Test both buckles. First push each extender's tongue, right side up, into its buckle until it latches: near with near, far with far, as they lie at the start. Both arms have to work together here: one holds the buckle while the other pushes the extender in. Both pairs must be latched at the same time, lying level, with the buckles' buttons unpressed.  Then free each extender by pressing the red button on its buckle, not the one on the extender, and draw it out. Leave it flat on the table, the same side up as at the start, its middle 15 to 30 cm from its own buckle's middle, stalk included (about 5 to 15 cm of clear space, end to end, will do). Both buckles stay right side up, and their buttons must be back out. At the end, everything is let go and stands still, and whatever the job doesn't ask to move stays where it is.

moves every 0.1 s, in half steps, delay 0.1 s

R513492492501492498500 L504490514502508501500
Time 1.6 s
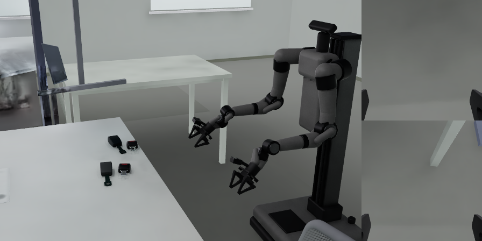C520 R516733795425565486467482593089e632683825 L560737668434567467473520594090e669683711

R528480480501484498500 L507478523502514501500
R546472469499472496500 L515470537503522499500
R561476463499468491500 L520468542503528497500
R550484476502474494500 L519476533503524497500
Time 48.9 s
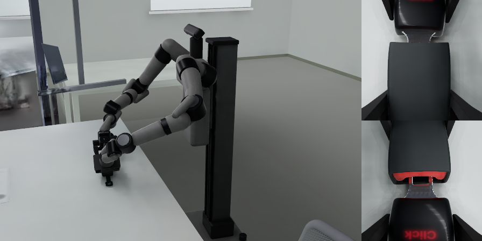C520 R421706670512574434402500482053e448652781 L425705653487575564598498522048e513630635

R504490476496500501490 L496492507503502503490
R504490478 L497492505
R502490476 L497494510
R503490474496498499490 L496492514
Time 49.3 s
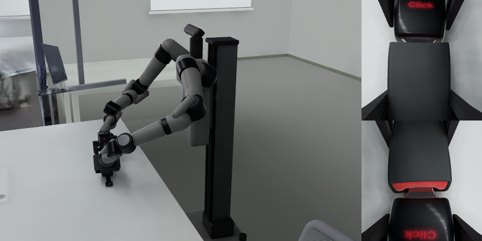C520 R421706668512574434402500482053e449652779 L425705652486576564597499523048e513630635

R504488476 L496492515506504502490
R505486481 L494492521506504502490
R504488486 L493492525507504504490
R503488488 L493492527507504504490
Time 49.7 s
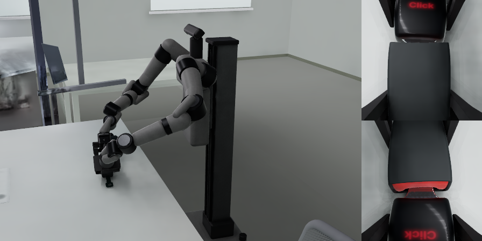C520 R421706666513574434402500482053e449652777 L425705650486576563597498523048e513630635

R503488488 L493490527505504503490
R503488488 L491488525505504503490
R503488488 L493490525505504503490
R503488488 L493492527507506504490
R503488488 L493492527507504504490
R503488488 L493490525505504503490
R503488488 L493490527505504503490
R503488488 L493490527506504502490
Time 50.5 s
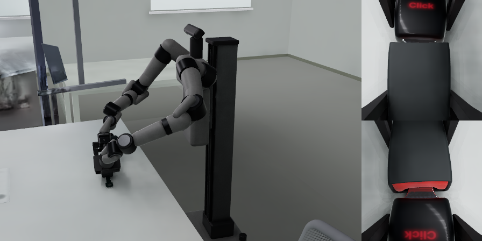C520 R421706666513574434402500482053e449652778 L425705650486576563597499523048e513630635

R499490502 L493494527506504502490
R498490514 L493494525504506501490
R497492520498500501490 L494496523503506503490
R497494518 L496498515
R496494514501500498490 L498498508499500502490
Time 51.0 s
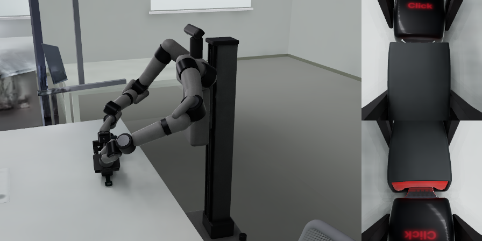C520 R421706670512574434402499481053e449652780 L424705653487575565598499521048e513631635

R496496514 L499500502
R496498515 L501500498498500499490
R495498517 L499500496
R495498517502500499490 L499500496
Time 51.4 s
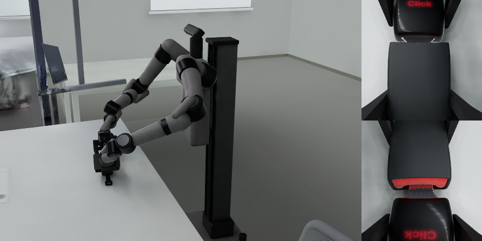C520 R421706672512574434402499481053e449652782 L424705655487574566598499521048e513631635

R496498514 L500502494
R498498508 L500500492
R496498507 L500500494
R496498507 L500500494
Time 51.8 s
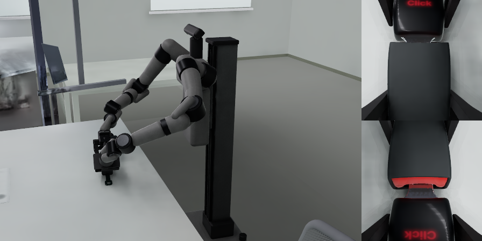C520 R420706673512574434402499481053e449651783 L424705655487574566598499520048e513631636

R498498506 L499500496
R498498506 L499500496
R497498505 L499500496
R497500505 L501500496
R499500504 L501500496
R497500503 L502500494
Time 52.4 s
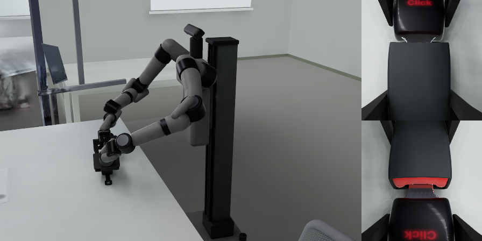C520 R421706673513574434402500481053e448651783 L424705656487574566598499520048e513631636

R497500503 L502500494
R497500503 L502500494
R498504493 L500504494
R500508484 L502510494
R502506486500500500525 L501510496496498499529
R502502492499500502525 L502506501498500499529
R503500495498500501522 L501504504500500500525
R502500494 L499502510502500501506
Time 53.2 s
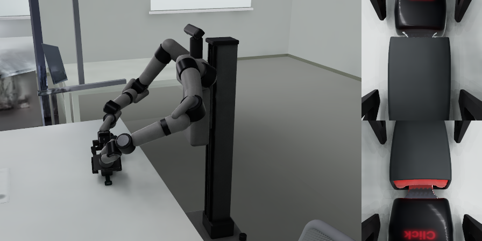C520 R421706672513574435402500481076e448651782 L424706653487576564598499521075e513631636

L499502510
R499500496 L499502510
R502498494 L502502509
R500478508 L502482501
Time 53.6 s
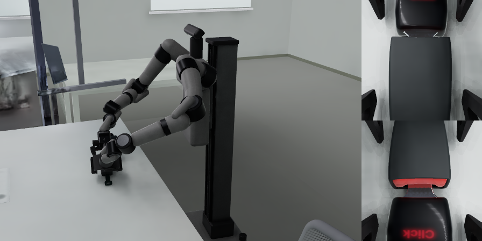C520 R420706672513574434402500481076e448651783 L424706654486576564598500521075e513630635

R496458522 L503462490
R492448529 L505452481
R487448534 L505450481
R493464533498488508492 L502464507
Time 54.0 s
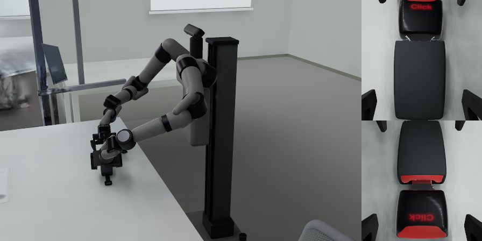C520 R420696676512573433402498480074e447647789 L425698651486576564598500521075e515626634

R499480535496476515492 L499476533501498498500
R497490541497470520485 L499480551502496499500
R503492542497468520490 L500484554502496499500
R499490543494468523487 L501488548500494500500
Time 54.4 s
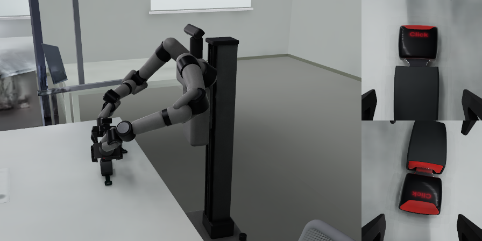C520 R419693682515572432408485464057e447643796 L425694660486575564597499523075e516623634

R500492548494468523492 L501492550499492502500
R500500554494468521492 L504498555500492500500
R499502558495468519500 L504500555501492498500
R496504561497468520494 L502498554501492498500
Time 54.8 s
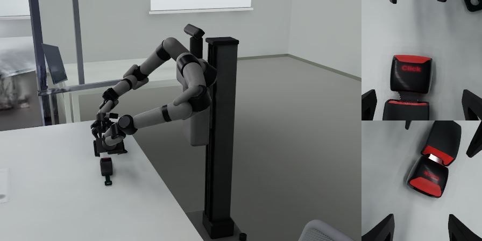C520 R419691691520570432423468445045e449638804 L425694671482575563596499528075e517620634

R492504560496468522500 L502496554500492500500
R488502561494470523493 L504498555500492500500
R490502559494470521500 L504498555500492500500
R492506560495470519494 L502498554500492500500
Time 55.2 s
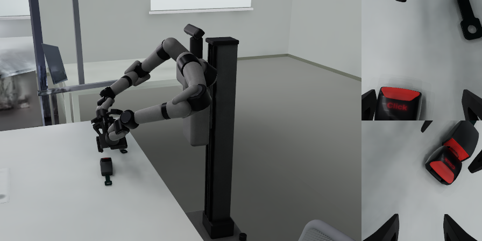C520 R418690702524570433445452431036e451635810 L425694681478576561594500534075e517620634

R492508560495470519500 L501498558502492501500
R494506561494470521494 L502498563502494499500
R494506561494470521500 L504498561502494499500
R493504558494470521493 L502496561502494501500
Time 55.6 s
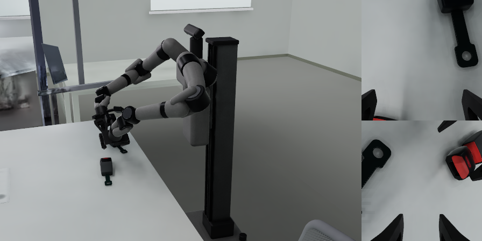C520 R417690714528571435471442424029e452634813 L426694692475576560592499540075e515622635

R491504556494470521500 L502496561502494501500
R494502554492470521494 L502498563502492501500
R494502552490470520500 L502498563502492501500e483532508
R497506549493470519500 L504504561502494499500
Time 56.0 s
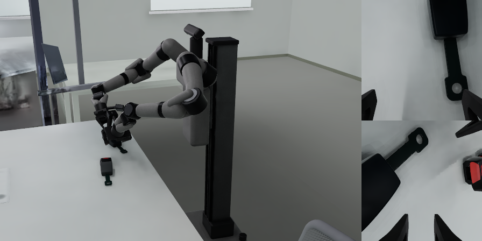C520 R415690727531573439502435424020e452635814 L425693704470576557589501546075e512626636

R499510543493472519500 L506512562502494499500
R503506519493482511500 L504510538
R507508514494484507500 L508508539505498497500
R507510519495480511500 L503508534
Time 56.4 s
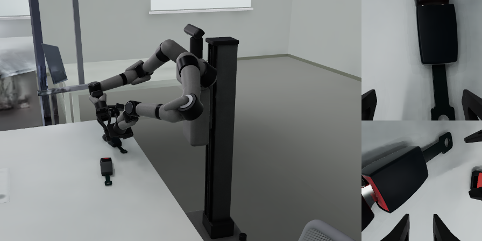C520 R415692732533574441518434427020e452638814 L425695711468576557587501549075e509631638

R503508519495484511500 L506508539502498499500
R505506512497488505500 L506506531
R507504506495490505500 L506504522501498498500
R503502503494490507500 L505504520e488500505
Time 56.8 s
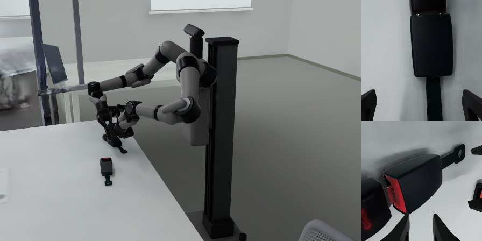C520 R414693737533575442530434432020e453643813 L426696716467576556587500550075e507634639

R506506508497490505500 L506506524502498499500e488500507
R507506504497490503500e501506496 L501502521
R503500503495490503500e499504496 L496500515
R502500507497490505500 L499500518502498501500
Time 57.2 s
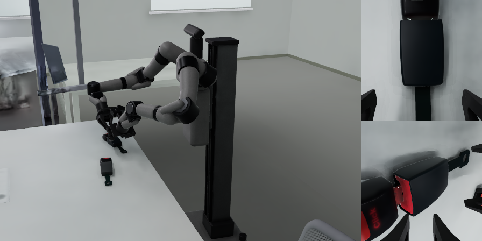C520 R415695739534575443535434434020e454645812 L426696720467575557586500551075e506635640

R501496502497494505500 L501504511
R504496499 L504504507
L507504506
L505504505
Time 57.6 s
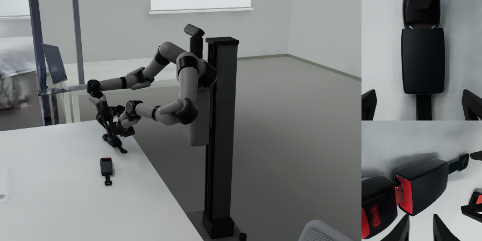C520 R415694739534575443539434436020e454645812 L426696721465575556586501551075e505636641

L505504503
L503502503
hold
hold
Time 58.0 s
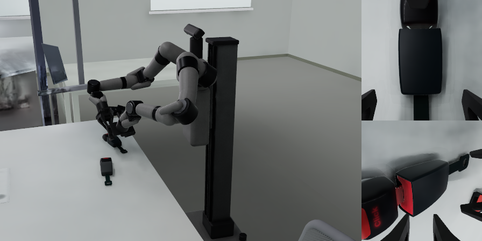C520 R415694739534575443539434436020e454646812 L426697721466575556586500552075e504637642

hold
R503508497 L494516513501498498500
R503514495500496500500 L488528520498496499500
R504516493 L489528526
R505506491 L491514516
R504506493 L487510509
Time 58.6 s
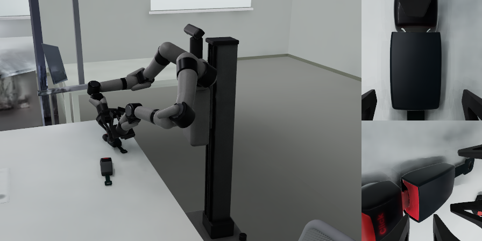C520 R416696738534575443540434437020e454646812 L425701725466575556585499553075e502641644

R503510495e496488499 L488512507
R503510495e494484500 L491514510
R501506498 L493510511
R490498499 L492510506
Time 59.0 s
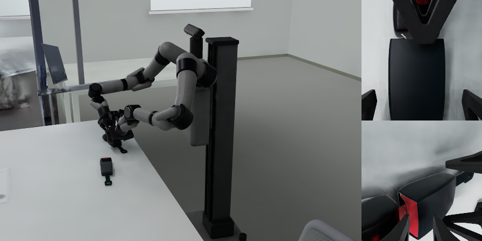C520 R418699738536574444539433437020e454646812 L423704727466576556585499553075e500643646

R495502497 L492510506
R497504497e492478500 L492512506
R497500495e489468501 L495506505
R498496501 L496500501500498500460
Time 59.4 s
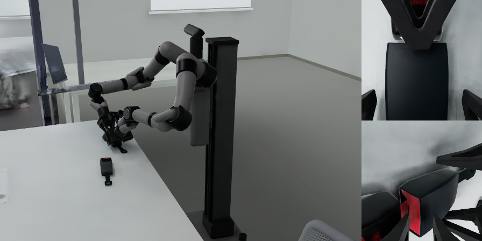C520 R419701736537574443540432438020e453644812 L423706729466576556585499553075e499645647

R486492505 L496498499499498502460
R491496502 L496498499499500502460
R496498501 L498496499501500502460
R496498499 L498496499502500501460
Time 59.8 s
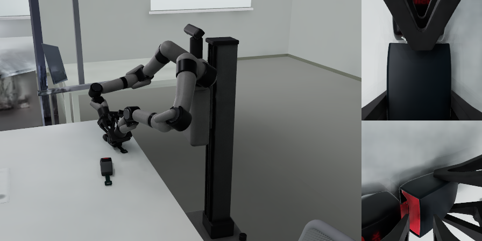C520 R417700737536574443540433437020e453642812 L422706729466576555585499553049e499645647

R496498499 L498500499500500500460
hold
hold
hold
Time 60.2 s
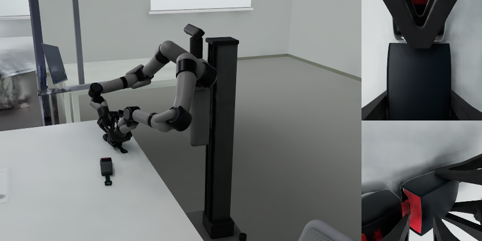C520 R417700737535575443540433437020e453642812 L422706729466576555585499553049e499645647

hold
R501502496
R502504494
R503504497
R502504499e496488499
R506504493e494480498
R511502491
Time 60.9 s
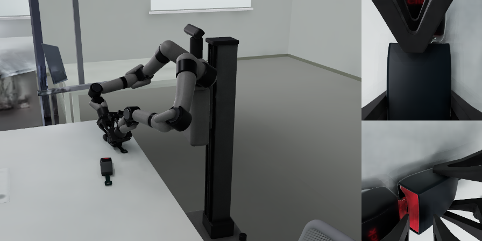C520 R417700735535574443540433437020e452641812 L422706729466576555585499553049e499645647

R508500494
R511500491
R514502487e493476496
R514504487e491474495
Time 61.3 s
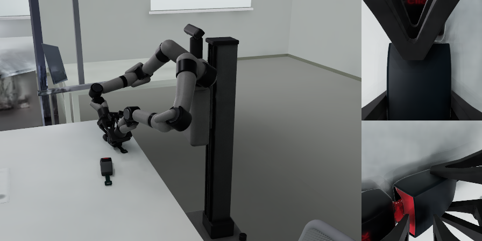C520 R417701735534575444540434436020e452639812 L422706729466576555585499553049e499645647

R513498489
R508498494
R510500494
R510500494
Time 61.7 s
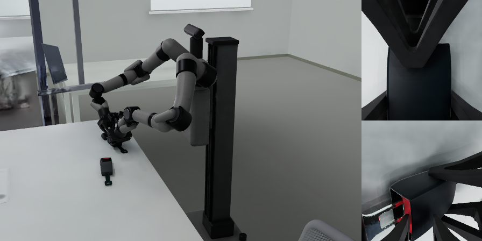C520 R418701734534576444541435436020e451636812 L422706729466576555585499553049e499645647

R510500494
R510500494
R510500494
R507500496
R507498496
R505498495
